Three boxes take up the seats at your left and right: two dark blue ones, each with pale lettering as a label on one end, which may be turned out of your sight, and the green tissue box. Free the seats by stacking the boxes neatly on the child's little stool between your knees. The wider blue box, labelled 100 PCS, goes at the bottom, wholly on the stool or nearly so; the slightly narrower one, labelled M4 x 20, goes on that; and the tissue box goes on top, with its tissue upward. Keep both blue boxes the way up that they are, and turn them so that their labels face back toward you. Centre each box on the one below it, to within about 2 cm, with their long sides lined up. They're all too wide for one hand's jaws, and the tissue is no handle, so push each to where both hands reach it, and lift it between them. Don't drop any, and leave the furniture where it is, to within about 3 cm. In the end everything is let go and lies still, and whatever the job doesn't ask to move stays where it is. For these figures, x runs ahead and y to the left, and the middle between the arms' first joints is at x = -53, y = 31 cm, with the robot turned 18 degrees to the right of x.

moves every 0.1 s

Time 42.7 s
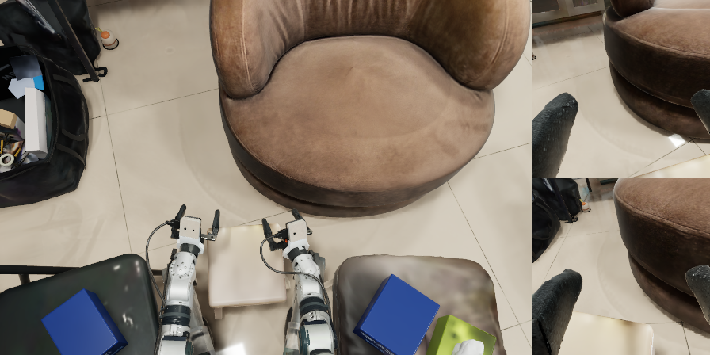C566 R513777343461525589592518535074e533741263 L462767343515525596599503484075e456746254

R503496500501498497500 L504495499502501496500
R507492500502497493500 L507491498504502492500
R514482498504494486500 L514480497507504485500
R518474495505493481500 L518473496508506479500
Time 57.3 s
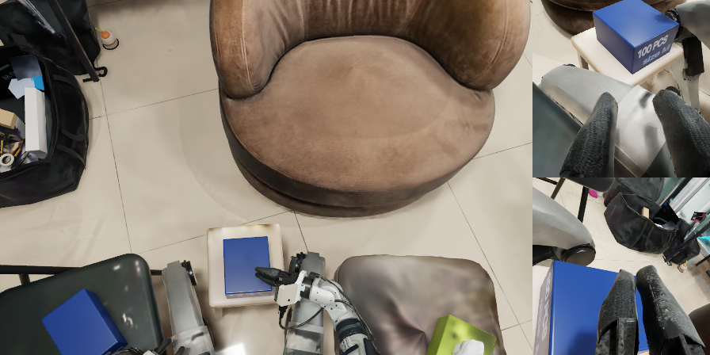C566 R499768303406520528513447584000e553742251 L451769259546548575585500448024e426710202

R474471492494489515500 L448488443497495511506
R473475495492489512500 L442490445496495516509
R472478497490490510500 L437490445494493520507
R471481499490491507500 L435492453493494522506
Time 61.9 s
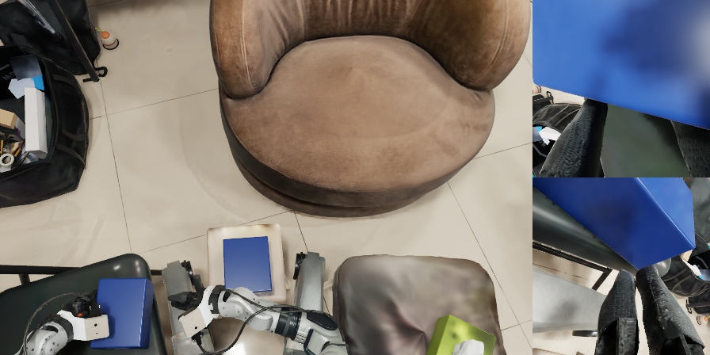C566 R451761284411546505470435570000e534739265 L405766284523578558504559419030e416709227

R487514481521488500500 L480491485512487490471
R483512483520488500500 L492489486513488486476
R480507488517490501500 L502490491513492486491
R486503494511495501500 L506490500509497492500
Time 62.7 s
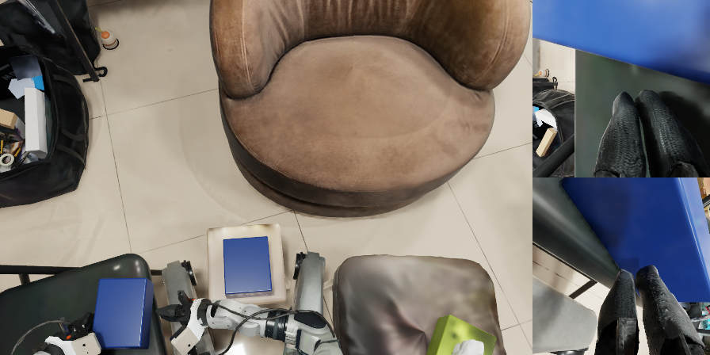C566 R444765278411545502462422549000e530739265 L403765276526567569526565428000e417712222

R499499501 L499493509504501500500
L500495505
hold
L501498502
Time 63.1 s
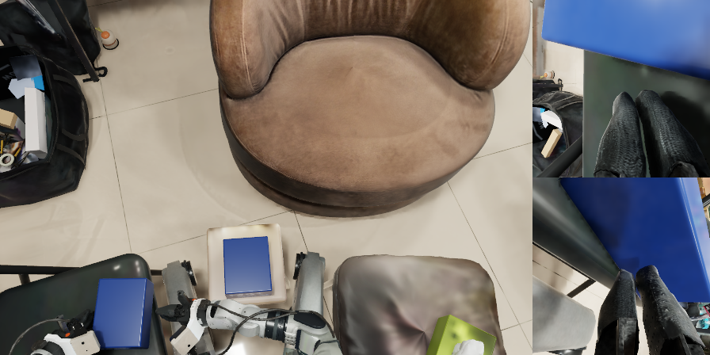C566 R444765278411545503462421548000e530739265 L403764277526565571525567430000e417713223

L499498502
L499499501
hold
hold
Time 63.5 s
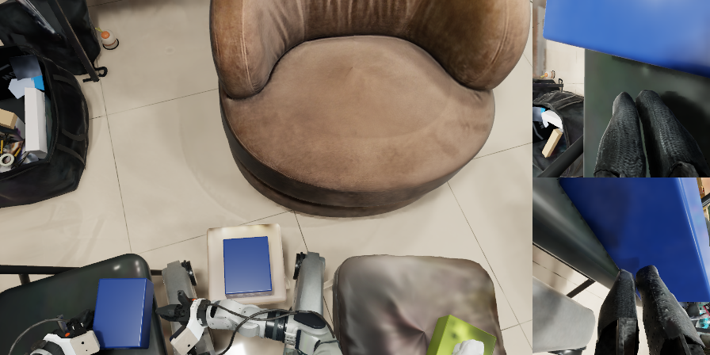C566 R444765278411545503462421548000e530739265 L403764277526565571525567430000e417713223

hold
R497499501507498501500 L501499499502497496500
R493499501513495502500 L501499497505494492500
R488501500518494501500 L506498497506493488500
R483501500518494500500 L511499495506495487500
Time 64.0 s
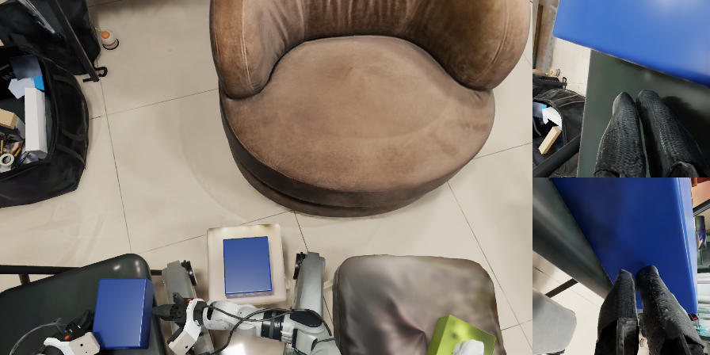C566 R440763278409542506463414535000e528738266 L404763277527559576535568435000e418715222

R483501498512496500500 L516498498504500489500
R486501497506498500500 L520502497502503491500
R491499497502499501500 L519502497500506494500
R491493494502498502500 L520501496500507496500
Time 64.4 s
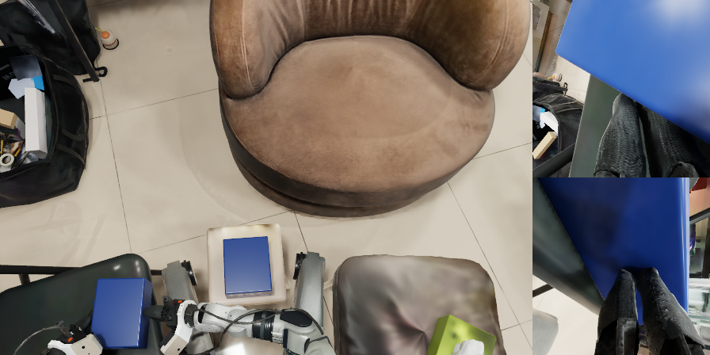C566 R436763278409540507463411528000e523737266 L407763277531554578541567438000e418716221

R493485494501497505500 L519492495500511498500
R493475493501496507500 L518483496501513499500
R494470492501496509500 L515477499502513500500
R493468492501495510500 L513476501504510499500
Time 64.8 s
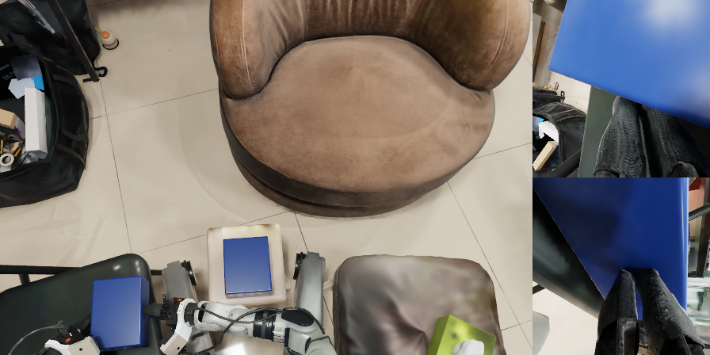C566 R436759279407537508466410527000e524737266 L408758276536556575535566433000e417712221

R494477492500496508500 L512484501503508498500
R494483491500496506500 L512491501503506498500
R494487491500496504500 L512496500502505498500
R494489491500496504500 L512497499502505498500
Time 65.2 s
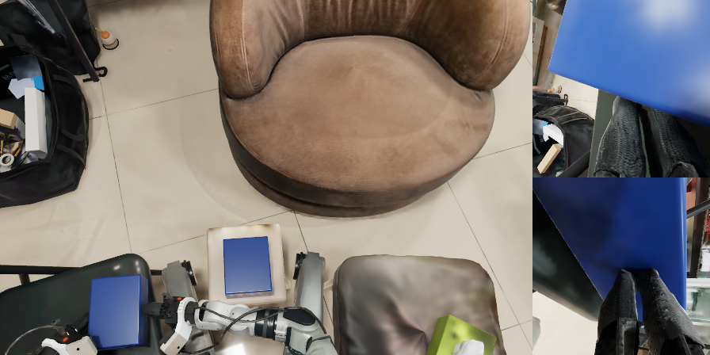C566 R436757279407535507468409526000e525737267 L408756276537555575534567434000e417711221

R494490491500497504500 L512498499502506498500
R494490490499497504500 L512498499502506498500
R494490490500496504500 L512498498501505498500
R494490490500496503500 L512498498501505497500
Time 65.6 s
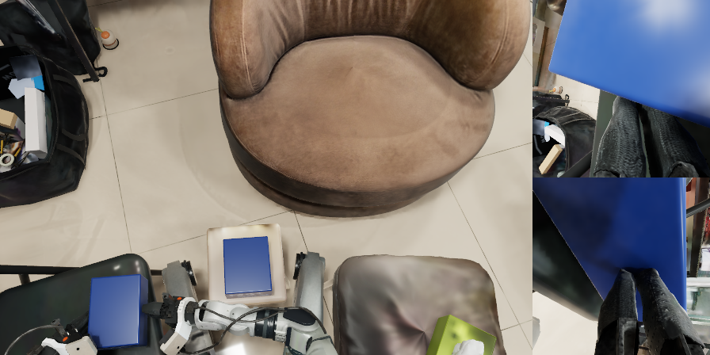C566 R436757279406535507468409526000e525737267 L408756276537555575533567434000e417711221

R494491490500496503500 L512498499501505497500
R494491491500496503500 L512498499502505497500
R494490491500496504500 L512498499502505498500
R494490491500496504500 L512497499502505498500
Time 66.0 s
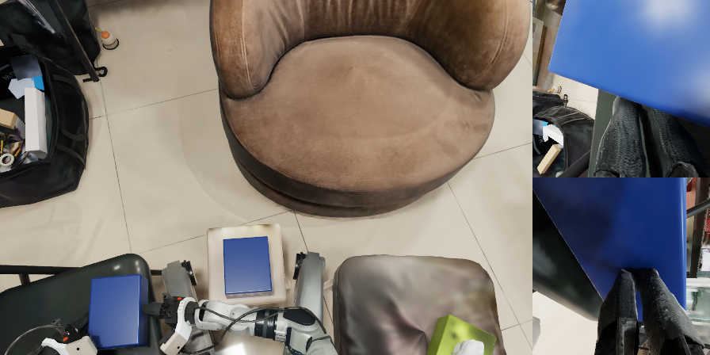C566 R436757279407535507468409526000e525737267 L408756276537556575533567434000e417711221

R494490491500496504500 L512498499502505498500
R494490491500497504500 L512498499502505498500
R494490491500497503500 L512498499501506498500
R503486497500498505500 L520493505502509496500
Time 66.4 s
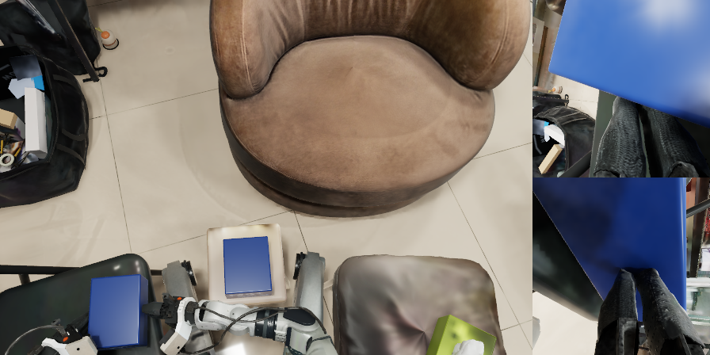C566 R437757279406535508468409526000e526737267 L408756276537556574533567434000e417711221

R511482503500499506500 L528489510502512494500
R525483512499502507500 L543490520502515489500
R535489521499505505500 L552495527502515486500
R542494522499506504500 L561502529502515485500
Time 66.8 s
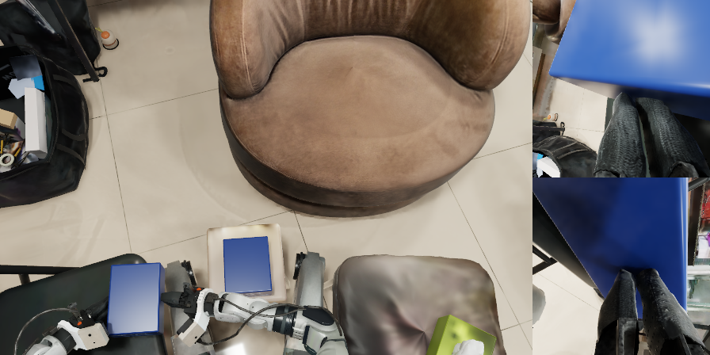C566 R448756287407533514472408528000e536737267 L420753285552549570531566431000e417711225

R544496524500507504500 L562507528501513485500
R543498521500507503500 L564512525500513487500
R544501523500508502500 L564514523499513488500
R542500520500507502500 L565516521499512490500
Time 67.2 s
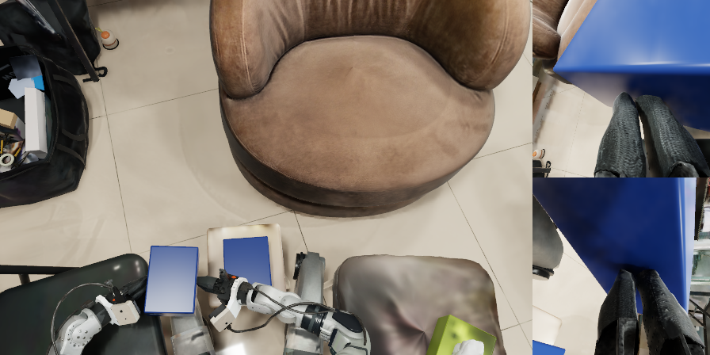C566 R467760297410536526473409532000e549736264 L439757297565538565534562429000e418720231

R542501520500508501500 L565515521499511491500
R543503521500509500500 L567516519499511492500
R542503521500509500500 L568514519500511493500
R542506521500509500500 L569514517501510494500
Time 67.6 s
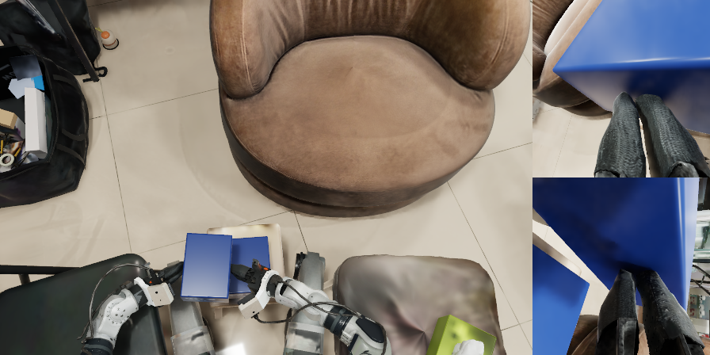C566 R486765306418542539472411536000e558733260 L458763306572533561535558426000e424730239

R541507520501509500500 L569514516501509496500
R536510518501509500500 L567516513502508497500
R532513516501509499500 L565518512502507498500
R519515511501506499500 L553520505502507501500
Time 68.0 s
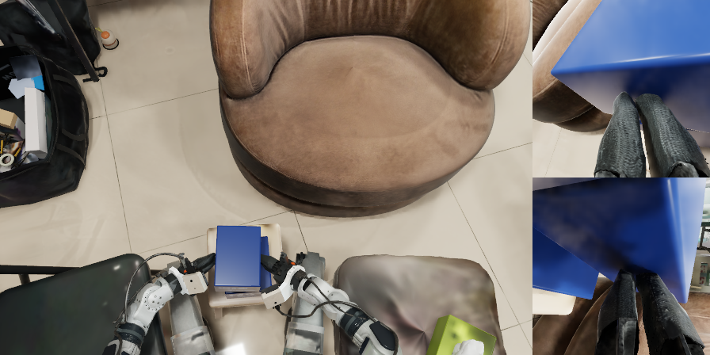C566 R502771313427546550472413540000e563732257 L473770313574532559536556425000e432737245

R508515506501503499500 L541518501502506503500
R495515500501500500500 L530516496503506504500
R491518496500499500500 L525514497503504503500
R488518493500498499500 L522510497504504503500
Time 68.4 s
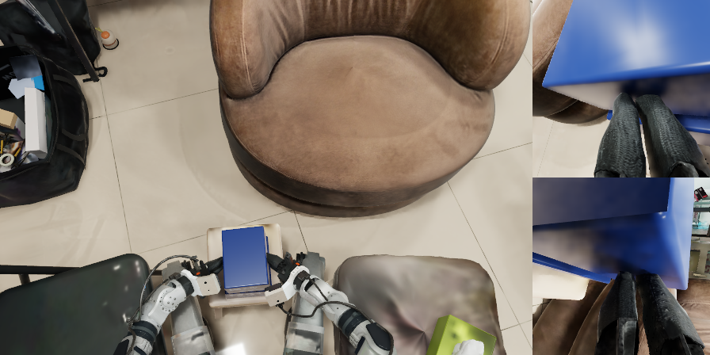C566 R506778315433549556471414541000e561734256 L478780313570540559532557424000e437740248

R488516493500497499500 L522506497504505502500
R488509493500496500500 L522499498504506500500
R486504491499495502500 L521497497503506499500
R486500490498494503500 L520495497502506498500
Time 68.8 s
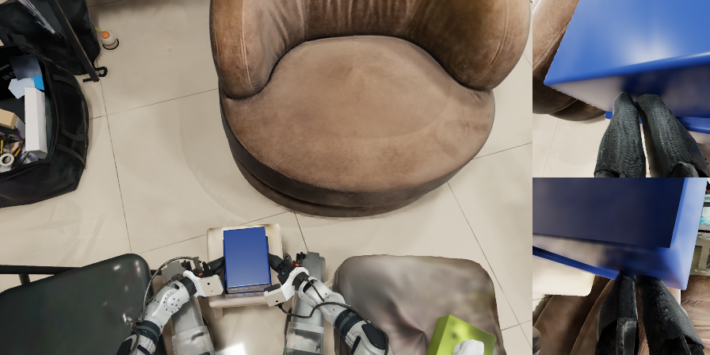C566 R507782316436550558470414541000e559735257 L478783314567541562531560426000e438741249

R486500490498494503500 L519494497502506498500
R486499490498494503500 L519494497502506498500
R486499490498494503500 L519494496502506498500
R486499490498494502500 L519494496502506498500
R486499490498494503500 L520494496502506498500
R491500493498496501500 L512495498501504499500
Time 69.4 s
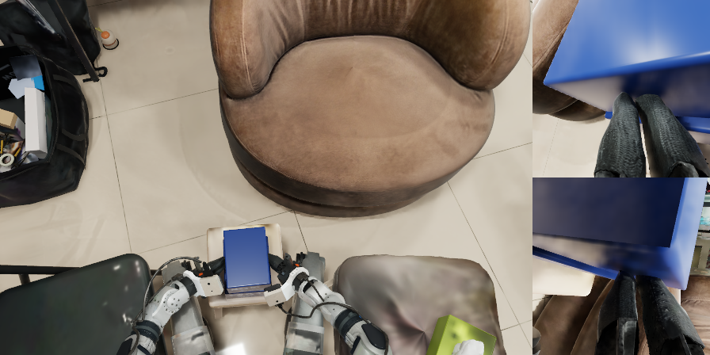C566 R507783316436550558470414541000e559736257 L478783314567541562531560426000e438741249

R496502496498498499500 L505496500501502500500
R502503497498499498500 L499498501500500501500
R508504499499500497500 L492500502500499502500
R517502500501504499500 L487497501504499502500
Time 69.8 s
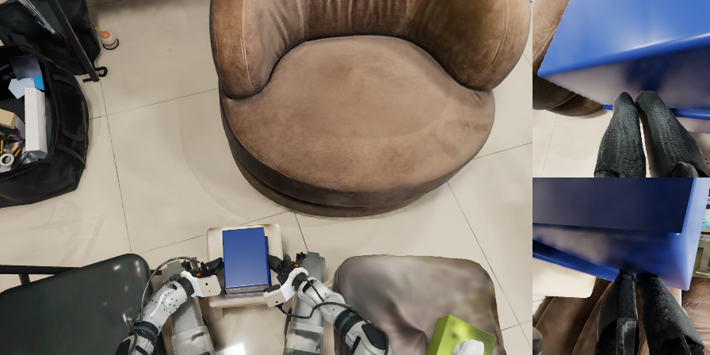C566 R507783315436551557469414541000e559736256 L475784313566544562530560426000e437741248

R528500503504509501500 L485492500508499501500
R538490509510522508500 L492479494515503500500
R542481514514532514500 L501469490519506498500
R549471516518541518514 L509459486520509495500
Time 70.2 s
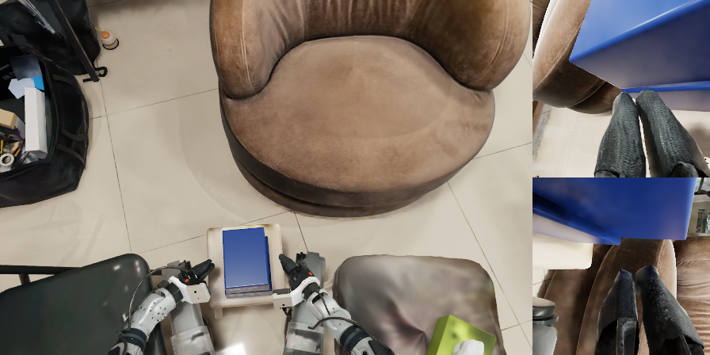C566 R516782315445541573485409539000e561738249 L470780311565537567530568433000e433739245

R554466516519544519505 L511456485520510492500
R560463513519546518500 L516456483516511488500
R562463508518547518500 L519459482513512485500
R565463502517547518508 L523461484508512483500
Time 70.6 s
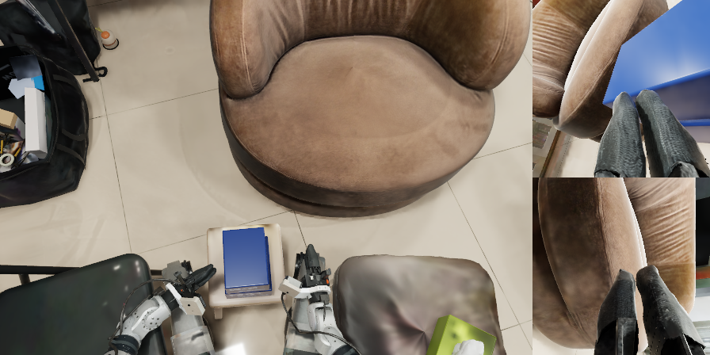C566 R533770319486512598524404515000e557744238 L472768305575518564531576443000e430737241

R567464498516546518509 L523462486504511482500
R572465493515546518510 L526466490499510482500
R572468489515546519506 L528469493497510482500
R576472485514545519508 L532474500493509483500
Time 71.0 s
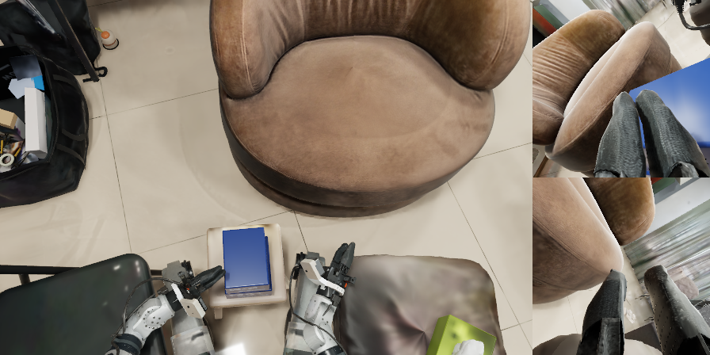C566 R559756318547496588546416471014e547748236 L480756302583501555540568438000e431738242

R577474482513544519505 L535476505491509484500
R579476479512541518507 L539482510489507488500
R577480476512540518505 L541487513488505491500
R577484472512537518507 L545492514488503495500
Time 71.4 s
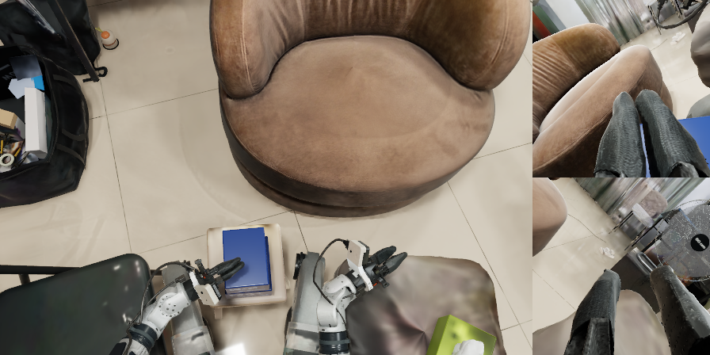C566 R583748312582498557541432439021e542749243 L490752306586496551544555429000e434739246

R574487470512535520505 L547495513489502497500
R572488466512533521507 L549498511493501501500
R571488464514531522505 L551500509496500503500
R568490459516528523507 L551502504502498505500
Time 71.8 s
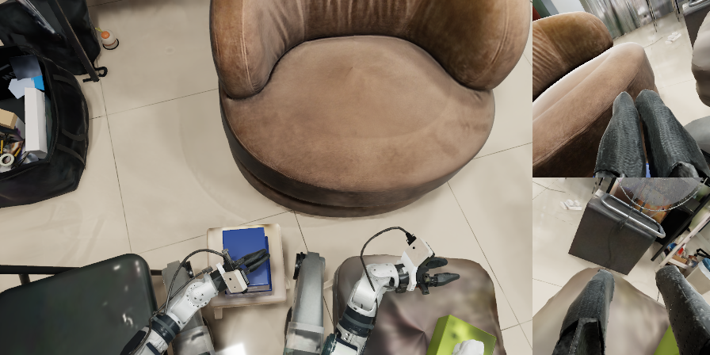C566 R609743301597515519524453415029e546743256 L505752311586502552545545423000e441741252

R566492456517527524505 L551504500506497507500
R560494453520523525506 L549505494511497507500
R555498452523521526500 L547504491515497507500
R547504447527518526500 L542506485519499506500
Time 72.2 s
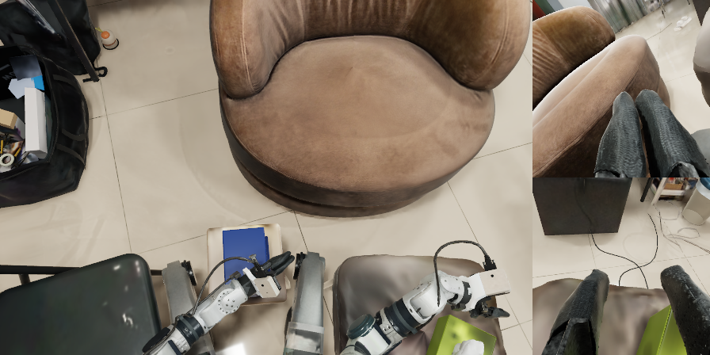C566 R634740280588546492500484401036e560730262 L521757311581504558546556431000e451745254

R544503444531517525500 L541502480522501504500
R529515451531512523500 L532501477522503502500
R522516455531510519500 L529497473521506500500
R510520470523506515500 L522495476517507499500
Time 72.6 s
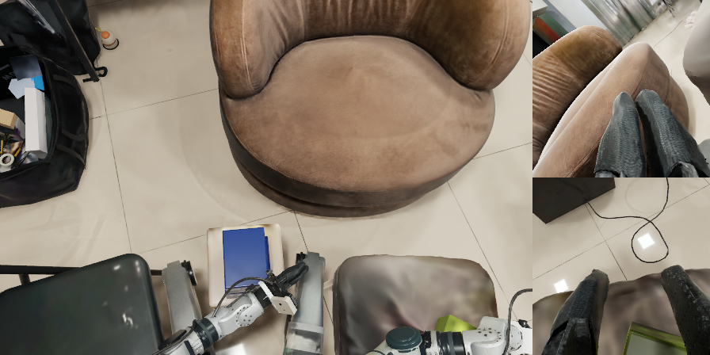C566 R644745261570571498480516403037e572719255 L529760305581496558543571445000e458746254

R506516481517504511500 L518492480514507498500
R503508494509501505500 L514490486509506497500
R503499498504500500500 L512490490506505497500
R504492500500499497500 L511489492504504497500
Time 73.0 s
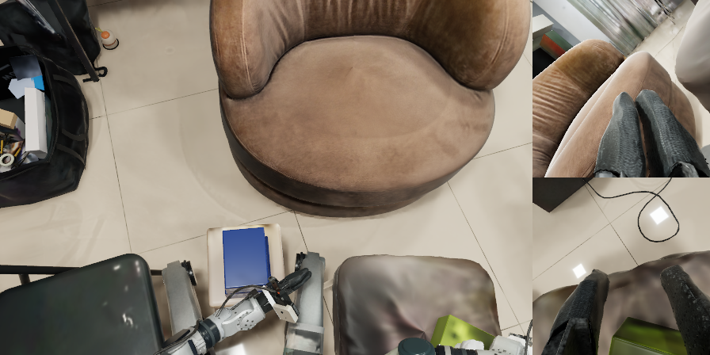C566 R644751258563577505475526407037e575717251 L530761303583491556542575449000e459746254

R505490499499499496500 L511489493504504498500
R505490499499499497500 L511488493503504498500
R506489499499499497500 L511488493503504498500
R504492499498499497500 L508491495502502498500
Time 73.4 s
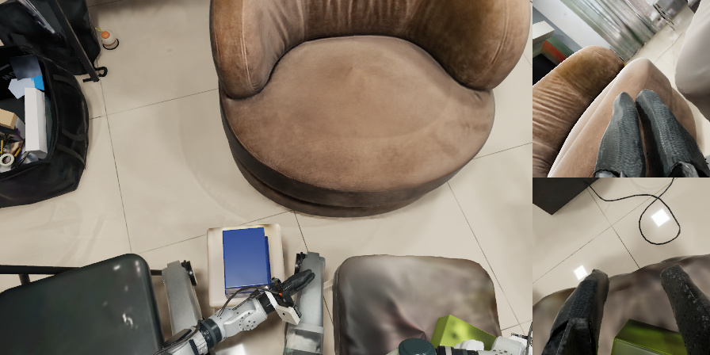C566 R645749258564576505476526407037e575716251 L532759301584489553542575449000e460746254

R502496500 L505496498
R502496499 L502498499
R501498499 L501498499
hold
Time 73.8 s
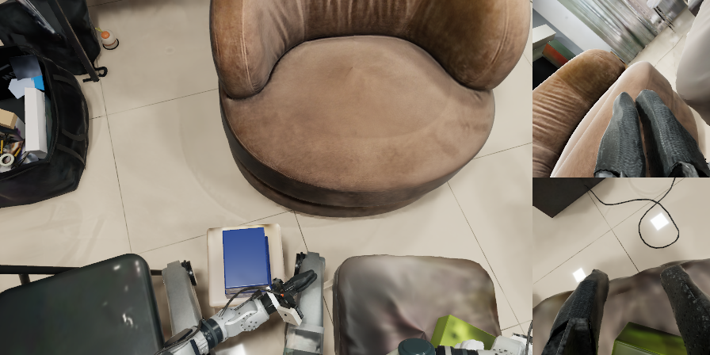C566 R645748258566575504477526406037e575716251 L533758301584488553542576450000e460746254

hold
L499502500
hold
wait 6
R499508491506502504500 L496495494499505497500
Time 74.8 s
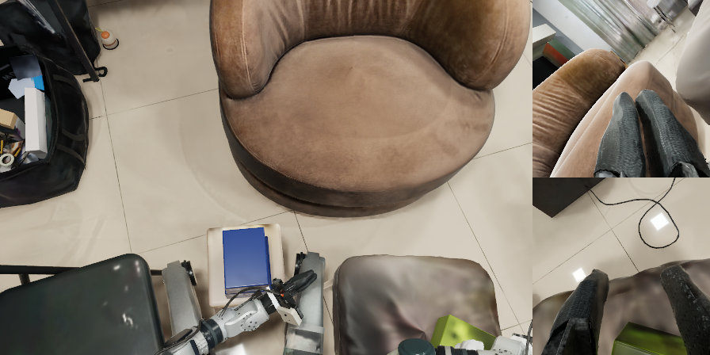C566 R646748257566575504476526406037e575716250 L533758301584488552542576450000e459746254

R497517482512504508500 L492491488498510495500
R491531481518506513500 L489483483494515492500
R486539485522507515500 L488479481491518490500
R480536498519505517500 L492479485491515491500
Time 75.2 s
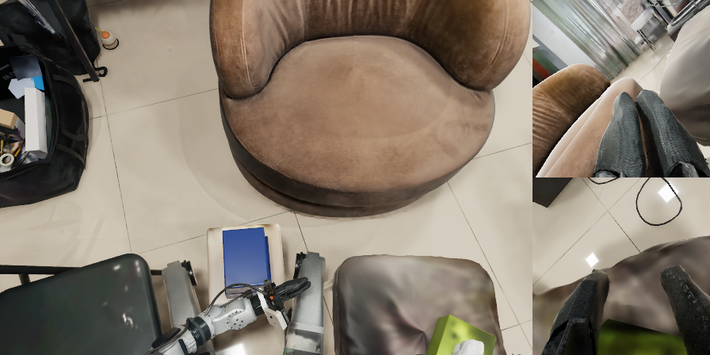C566 R642758249555583513465537414037e577717243 L529755295591487538536569438000e454745255

R477527508515503517500 L496482490492511493500
R474516516509499517500 L499486497494507495500
R474510515505496516500 L499490500496504497500
R470503518500492516500 L501491501496503498500
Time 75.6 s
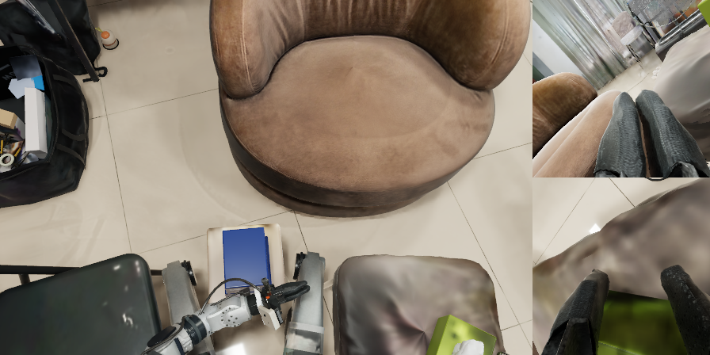C566 R634764253538590521458537417037e577716242 L528752293594485531533563430000e452744255

R464503521496489518500 L501493501495503499500
R459502520490487519500 L503492501494504500500
R457503513484488519500 L504493501494504501500
R457502510479488519500 L506493501494504501500
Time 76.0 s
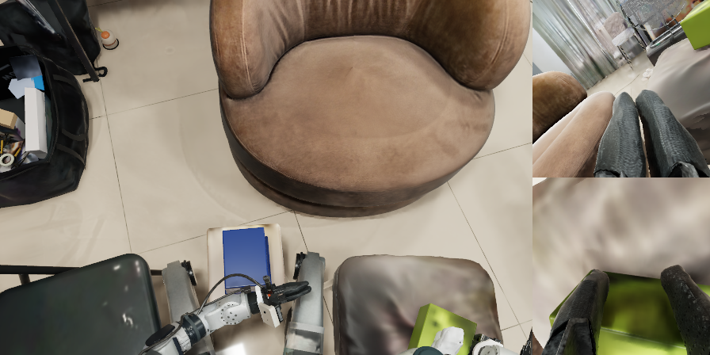C566 R621763261516597516464521409037e576713249 L529751292596488527529558424000e451744256

R456502507476489518500 L507494502493504502500
R455503506474489516500 L508495502493504503500
R456502506473490514500 L509495502493504503500
R458500503473490510500 L510496501494503504500
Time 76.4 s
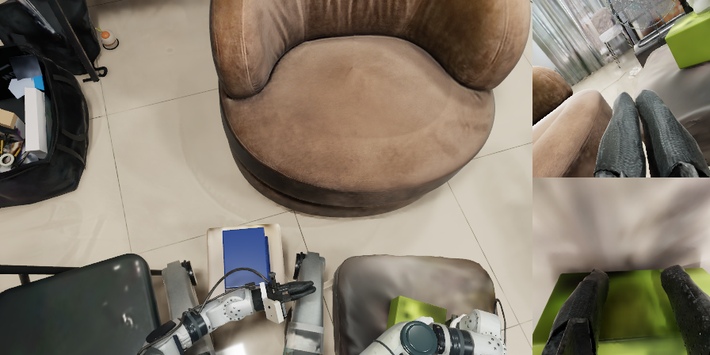C566 R605764265497599489474489404037e571712261 L532750292597495523522553418000e451743258

R459498503474490507500 L511496501495503504500
R464498503479491505500 L510496500496502504500
R470496502483493503500e476493525 L509497500497501504500
R480496501487493501500e481492518 L509497500497501504500
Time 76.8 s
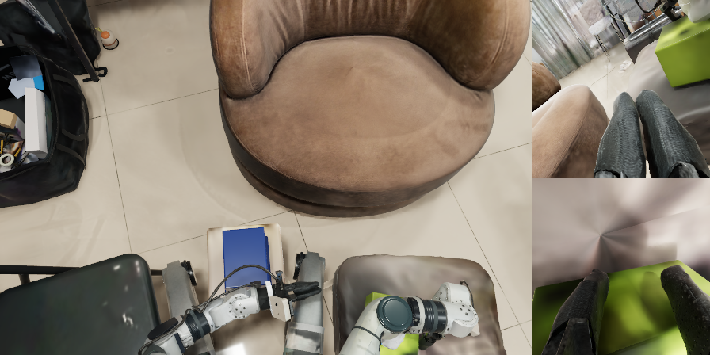C566 R593764267493594467485466407037e562712271 L535750292598502521517551415000e452742259

R486497499489493499500 L510497500498501504500
R506500500496495493500 L510498499499501504500
R524500504502497488500 L510498498499501504500
R545501514512498480500 L511500496500501506500
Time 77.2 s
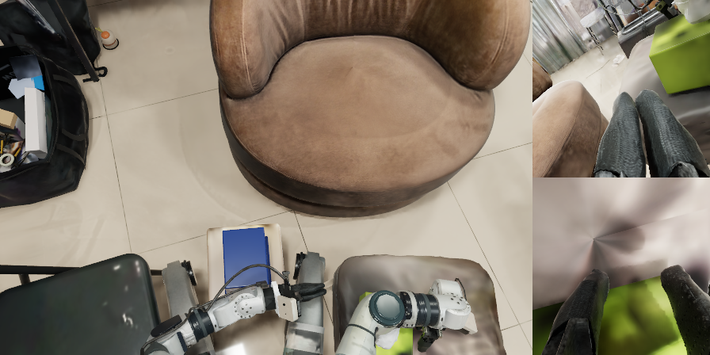C566 R596765266502593464484464408037e560713272 L538751291598508519513550414000e454742260

R556503526520497475500 L513501494502501507500
R564501533528492473496 L514503491504502508500
R566498536532488473500 L515505490506502509500
R558495535533482477488 L513506490508502509500
